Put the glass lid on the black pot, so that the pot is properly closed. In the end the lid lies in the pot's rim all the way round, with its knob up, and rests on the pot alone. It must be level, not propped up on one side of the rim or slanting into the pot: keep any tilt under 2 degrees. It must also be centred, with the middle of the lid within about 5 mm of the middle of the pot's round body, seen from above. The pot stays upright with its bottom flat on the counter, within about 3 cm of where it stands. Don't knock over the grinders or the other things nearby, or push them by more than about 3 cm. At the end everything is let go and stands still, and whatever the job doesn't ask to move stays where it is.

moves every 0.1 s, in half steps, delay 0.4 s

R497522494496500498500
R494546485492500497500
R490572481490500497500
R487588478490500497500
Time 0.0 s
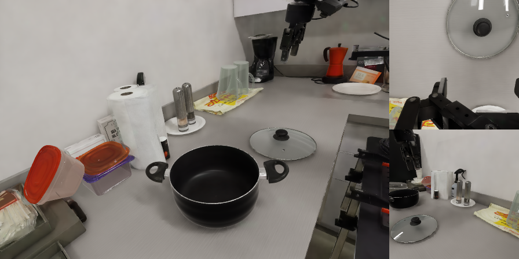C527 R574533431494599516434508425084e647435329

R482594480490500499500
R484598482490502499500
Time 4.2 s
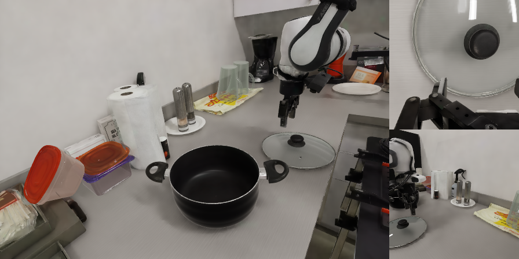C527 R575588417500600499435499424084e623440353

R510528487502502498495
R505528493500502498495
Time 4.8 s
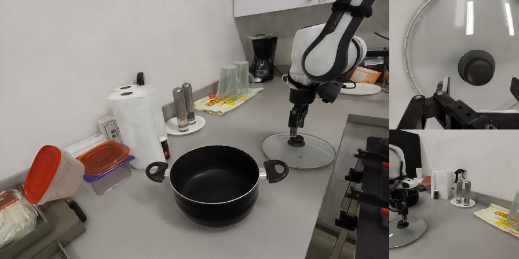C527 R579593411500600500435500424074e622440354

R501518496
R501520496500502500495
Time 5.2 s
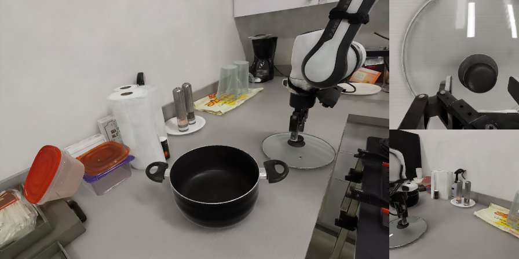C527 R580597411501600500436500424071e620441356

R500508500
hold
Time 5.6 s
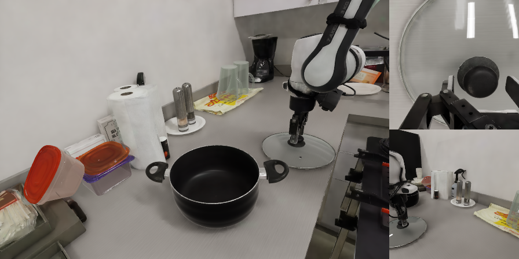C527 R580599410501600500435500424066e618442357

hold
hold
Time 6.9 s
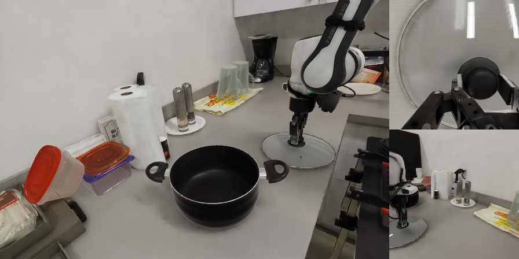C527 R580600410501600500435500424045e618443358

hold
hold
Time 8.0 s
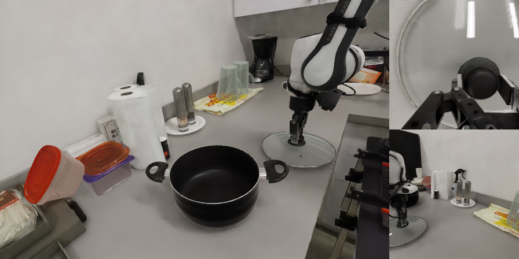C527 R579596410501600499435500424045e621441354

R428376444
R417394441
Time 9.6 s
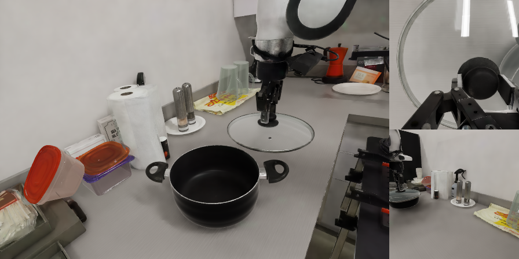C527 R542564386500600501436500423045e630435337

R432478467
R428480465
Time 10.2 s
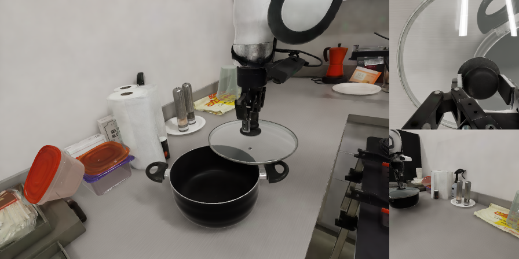C527 R528565376499600500436500423045e622437339

R427484470
R421486468
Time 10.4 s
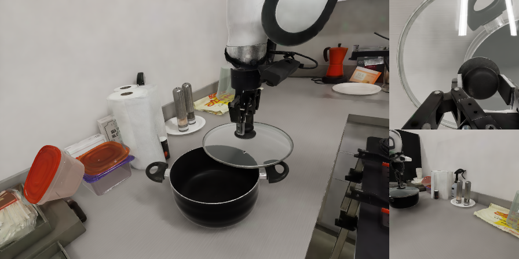C527 R523565373499600499436499424045e619438340

R435484475
R440488480
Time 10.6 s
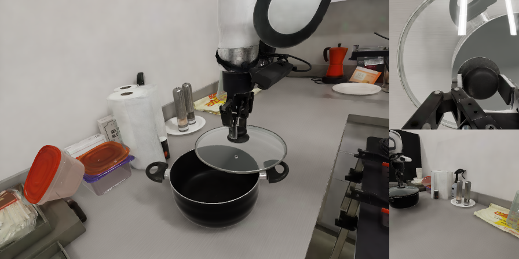C527 R519565370499600499436498424045e617438340

R447490485504500497490
R451490488504500497490
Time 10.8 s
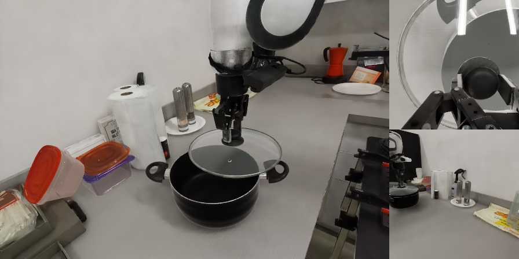C527 R514565367499600498435498424045e614439341

R455488490504500497490
R461486493507500495490
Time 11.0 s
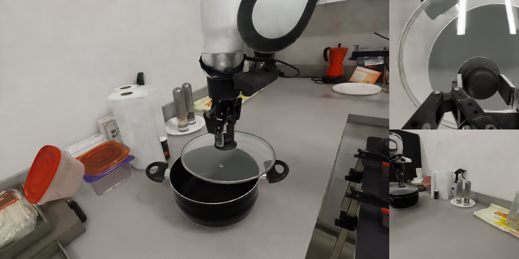C527 R509566363499600498435497424045e610441342

R472484498507502495490
R478484501507502495490
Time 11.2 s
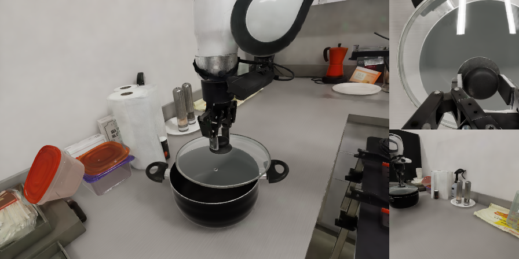C527 R506567362499600497435497424045e608442342

R481486504504502497490
R483488504504500497490
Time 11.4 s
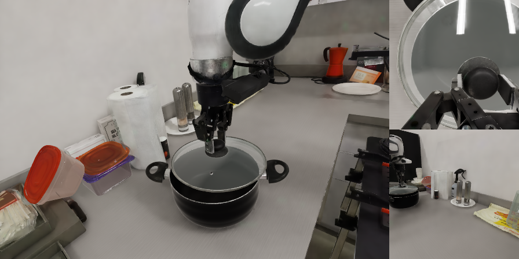C527 R503568360498600497436497424045e606443343

R481490504506500497490
R480492501506500497490
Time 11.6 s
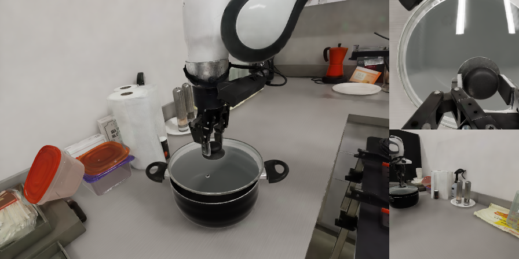C527 R501569359499600498435497424045e604444343

R482488502506500497490
R485484504506502499490
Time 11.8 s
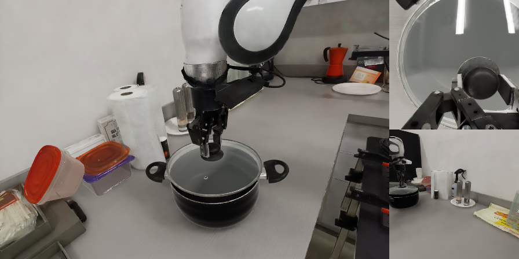C527 R501569359499600497435497424045e603444343

R487480508506502499490
R489476509506500499490
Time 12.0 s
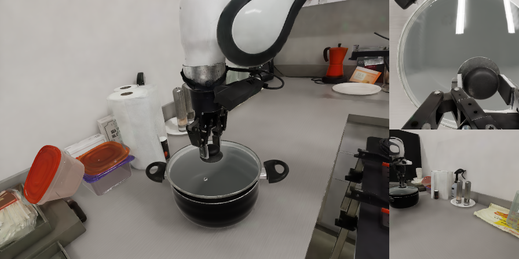C527 R500570359499600497435498424045e602445344

R489476511506500499490
R491476509506500499490
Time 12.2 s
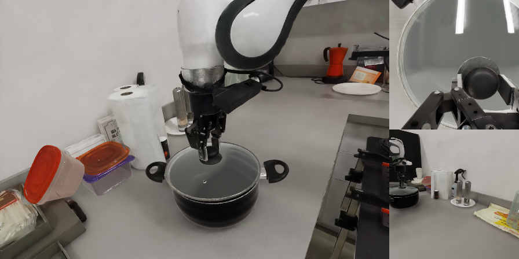C527 R500571358500600497435498424045e601446344

R495480507
R499486506
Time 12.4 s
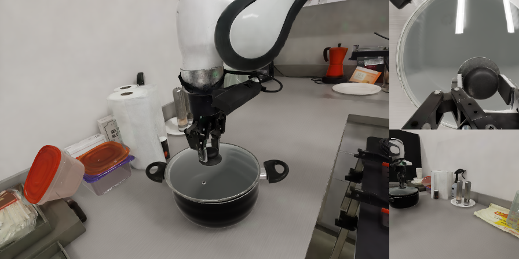C527 R499571358500600497435498424045e601446344

R503492504
R505496505
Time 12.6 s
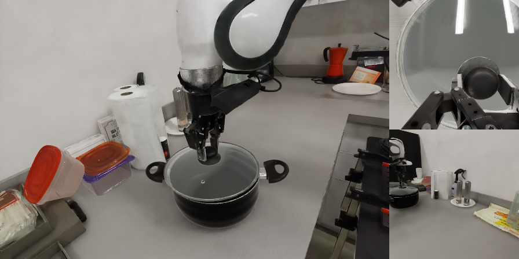C527 R498570359499600498435498424045e601446344

R506498503
R504498501
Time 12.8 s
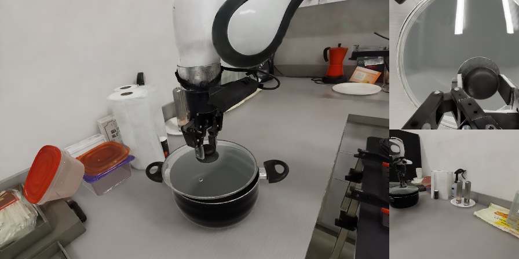C527 R498569359500600499435499424045e601446344

R504498501
R502498498
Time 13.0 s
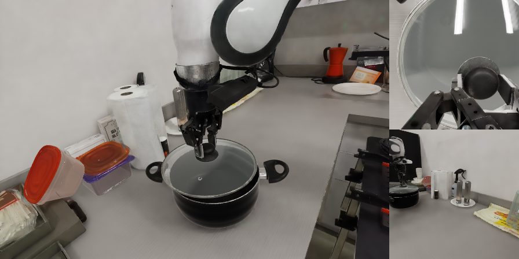C527 R498569359500600500435500424045e601446343

R502498498
R506500503
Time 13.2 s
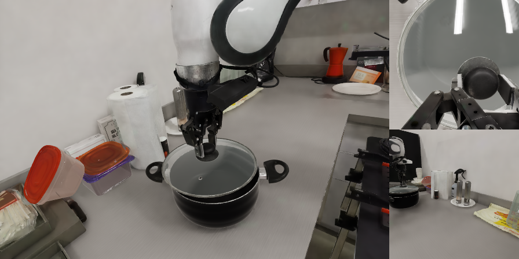C527 R498569359500600500435500424045e601446343

R511504507
R515506510
R517508512
R515514508
R512518504
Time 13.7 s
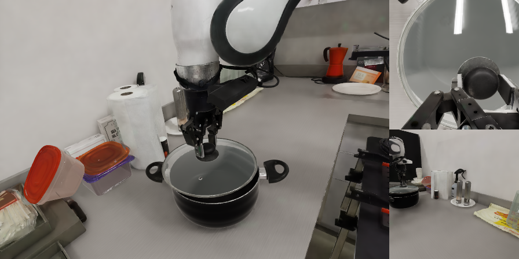C527 R498569359501600500435500424045e601446343

R508516501
R504518501
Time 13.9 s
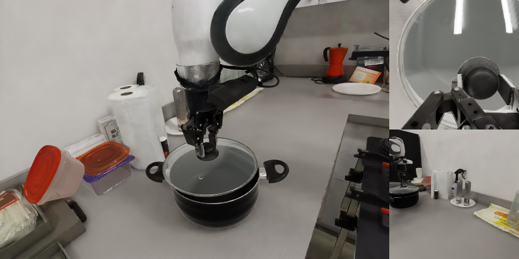C527 R499569360501600500435501424045e601446343

R500520502
R498520502
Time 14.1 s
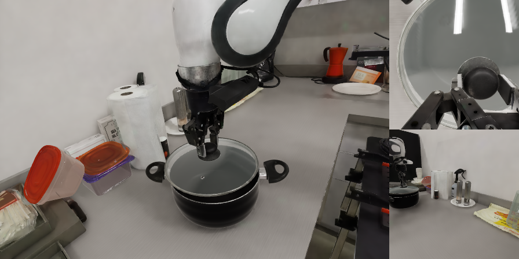C527 R500570361502600500434501425045e601446344

R498522502
R496520501
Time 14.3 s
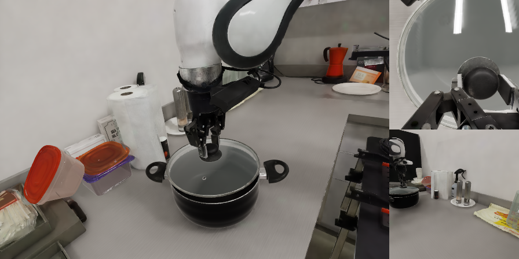C527 R500570361502600500435501424045e601446344

R494518501
R494516501
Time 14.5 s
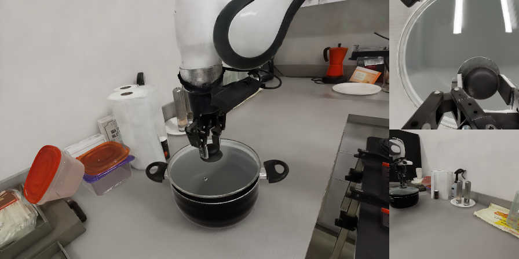C527 R501571361502600500435502424045e601446344

R492516503
R492516503
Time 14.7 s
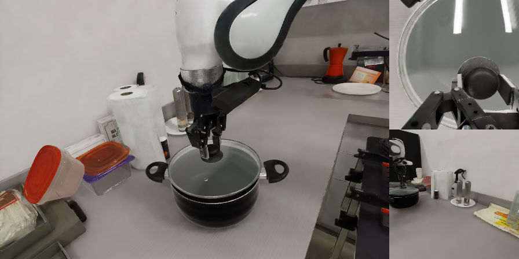C527 R501571361502600500435502424045e601446344

R494514501
R498510502
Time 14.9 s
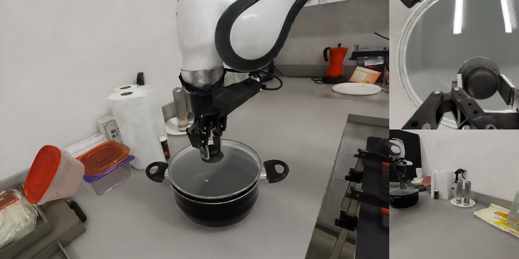C527 R501571361502600500435502424045e601446344

R498504502
hold
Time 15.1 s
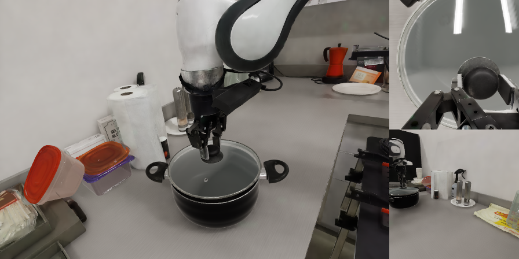C527 R500572361501600500435501424045e601446344

hold
hold
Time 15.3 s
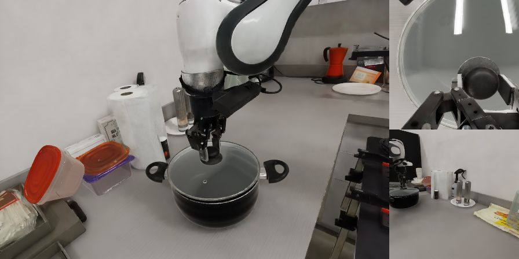C527 R500573361501600500435500424045e600446344

hold
R500500498
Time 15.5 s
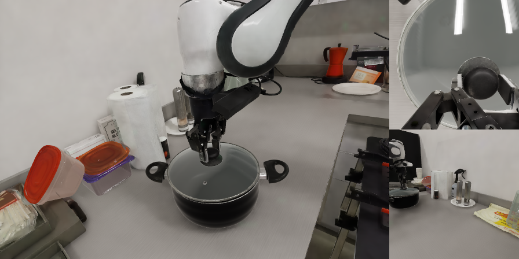C527 R500574361500600500435500424045e600446344

R500504498
R500506498
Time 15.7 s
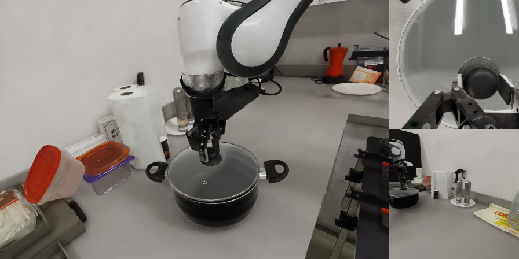C527 R500574361500600500435500424045e600446344

R500510498
R500516498
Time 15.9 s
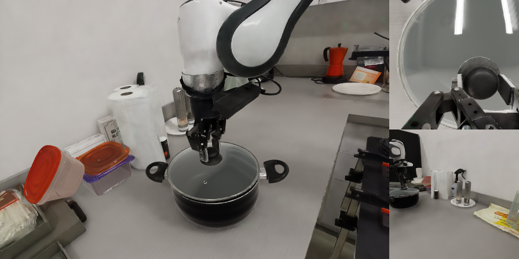C527 R500574361500600500435500424045e600446344

R500520498
R500518498
R500522498
R498526498
R498530498
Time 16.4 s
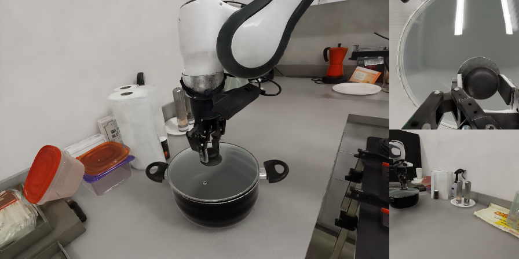C527 R500574361500600500435500424045e600447344

R498530498
R500500500
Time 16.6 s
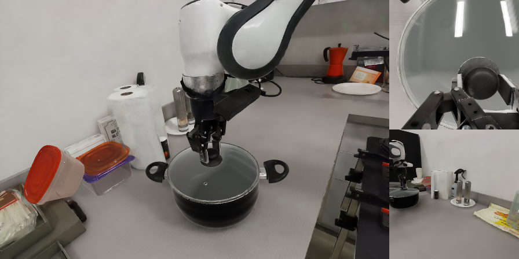C527 R500574361500600500435500424046e600447344

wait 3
R502498498498500498490
R502494498497500496490
R502492498
R502490498
R502490496
R502492496
R503494494
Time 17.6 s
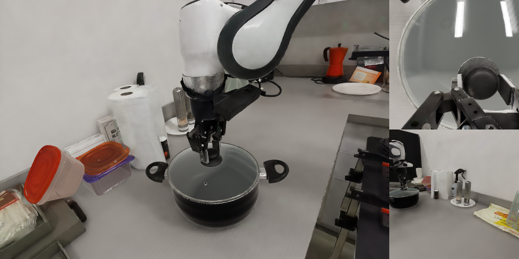C527 R500574361500600500436500424045e600447344

R505494495
R503496494
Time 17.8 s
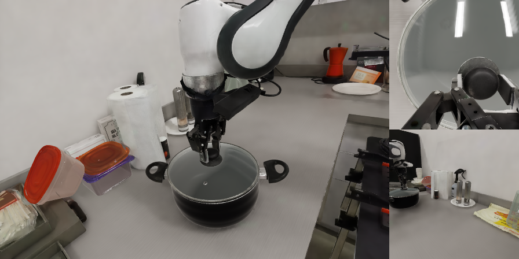C527 R500574361500600500436500423045e600447344

R501500494
R499502494
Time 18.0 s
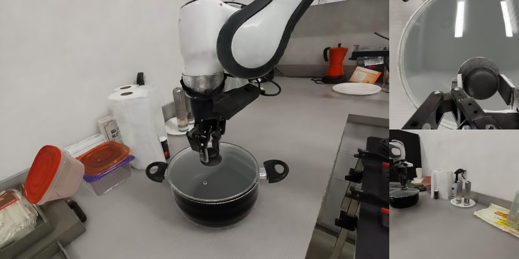C527 R500574362501600500436500423045e600447344

R499506496
R498508498
